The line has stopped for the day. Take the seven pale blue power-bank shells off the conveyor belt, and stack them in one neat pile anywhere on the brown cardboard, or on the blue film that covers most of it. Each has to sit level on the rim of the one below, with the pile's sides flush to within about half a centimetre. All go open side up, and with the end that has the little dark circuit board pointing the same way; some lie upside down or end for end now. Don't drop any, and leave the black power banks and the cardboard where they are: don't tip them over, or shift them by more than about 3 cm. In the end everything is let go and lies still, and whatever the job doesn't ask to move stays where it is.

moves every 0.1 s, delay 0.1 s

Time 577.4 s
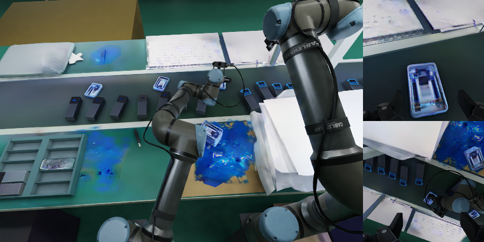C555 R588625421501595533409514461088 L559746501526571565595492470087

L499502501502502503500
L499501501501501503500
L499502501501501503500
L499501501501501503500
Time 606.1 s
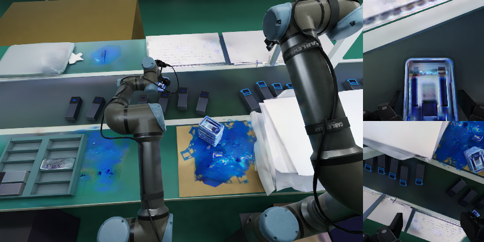C555 R588625421501595533409514461088 L461763510514591540593501464081

L499499499500500500460
L499499499500500500460
L499499500500500500460
hold
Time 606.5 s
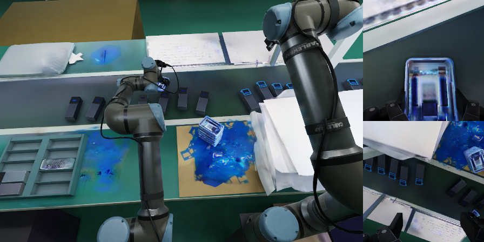C555 R588625421501595533409514461088 L461763509514591540593501464074

hold
L500487501500496500490
L500460502500488500490
L500436501500480500490
L501438501501482500490
L501466500500490500490
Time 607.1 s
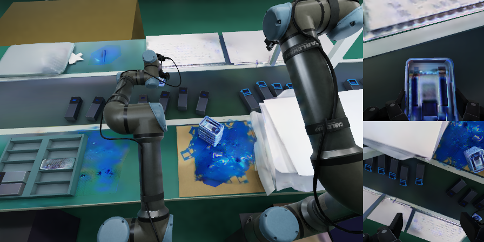C555 R588625421501595533409514461088 L460748510508591541598501479074

L501490500
hold
hold
hold
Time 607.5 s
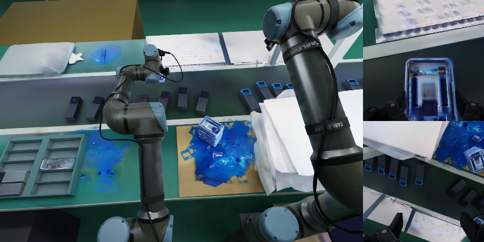C555 R588625421501595533409514461088 L460743510506591541599501485074

hold
L504501499
L512499494499498500490
L524497486498496499490
L536493477497493499490
L547491469497492499490
